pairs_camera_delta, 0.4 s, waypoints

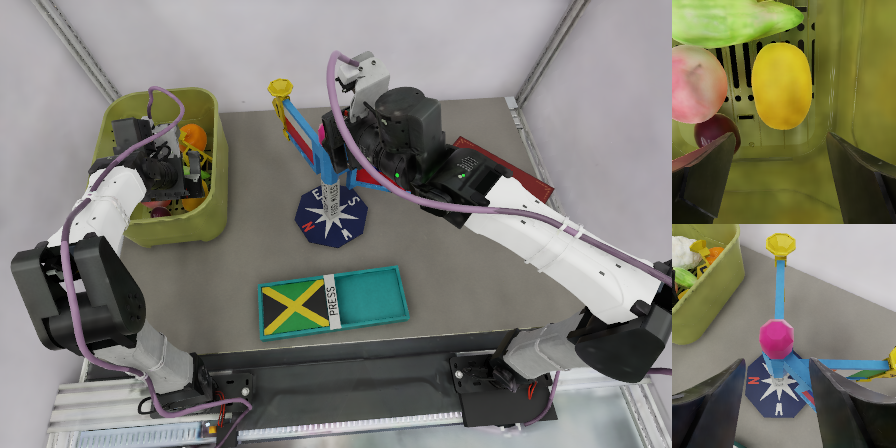R 8 -152 602, -53 -56 64, 83 -50 25, 58. L -356 -73 824, -4 -10 99, 100 -8 4, 81. Camera 816, -1 -45 -89

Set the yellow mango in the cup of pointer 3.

R: position x=+0 y=+11 z=+12 rotation rx=-1.7 ry=+1.9 rz=+0.0 grip=+1 | L: position x=+0 y=-2 z=+40 rotation rx=-0.3 ry=+0.1 rz=+0.0 grip=+1
